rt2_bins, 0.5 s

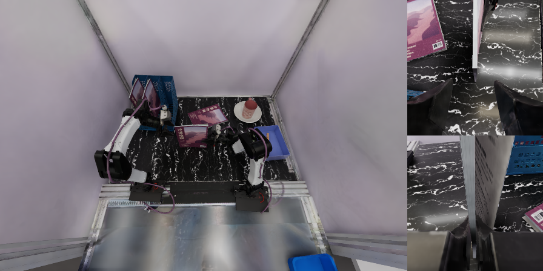R 284 -8 99, 5 100 -3, 100 -6 -3, 4. L 274 168 228, 14 -86 -50, -99 -15 -1, 62. Camera -189 -31 975, 50 2 -86, 5 -100 1

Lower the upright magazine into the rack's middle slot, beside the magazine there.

0 128 129 130 129 126 130 255 128 110 117 129 129 126 141
